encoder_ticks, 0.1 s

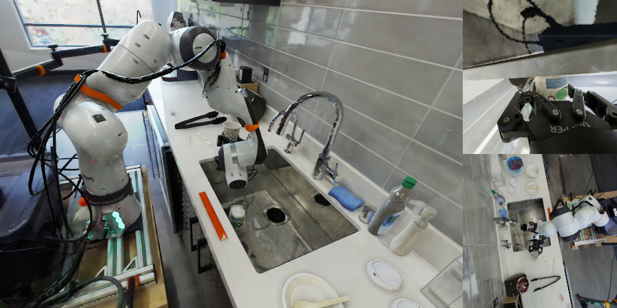R joints 24 49 -17 -125 122 79 -156, 514 305 239, 29 96 6, -94 27 21, 73. Camera 123 -592 803, 34 75 -57, 93 -37 6
2325,2602,1854,624,3436,2951,272,73

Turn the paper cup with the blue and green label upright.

2333,2608,1850,630,3438,2949,280,88
